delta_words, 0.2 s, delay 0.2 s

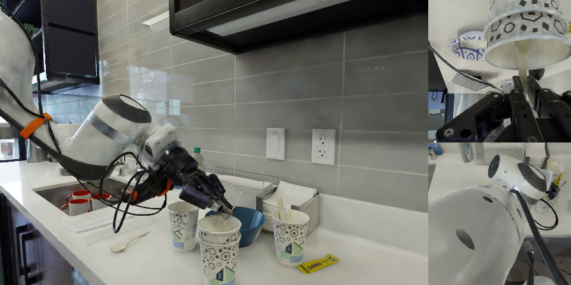R 24 184 483, 72 59 -37, 44 1 90, 9. Camera 350, 0 9 100, 100 1 0

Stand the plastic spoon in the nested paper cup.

R right 3 down 18 tipright 1 close 9
